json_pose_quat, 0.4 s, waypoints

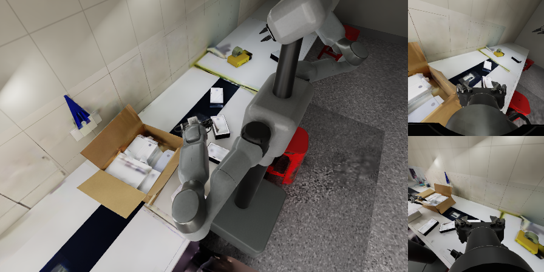R 305 -571 503, 72 38 -58, 49 -87 2, 89. L 334 65 303, 41 -70 -58, -72 -64 27, 89. Camera -89 692 1163, 33 -51 -79, -84 -54 0
{"right": {"position": [0.305, -0.571, 0.503], "rotation": [0.104, -0.860, -0.228, -0.444], "gripper": 0.089}, "left": {"position": [0.334, 0.065, 0.303], "rotation": [0.292, 0.834, -0.308, 0.352], "gripper": 0.089}}

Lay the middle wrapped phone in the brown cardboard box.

{"left": {"position": [0.349, 0.016, 0.289], "rotation": [0.329, 0.848, -0.236, 0.342]}}
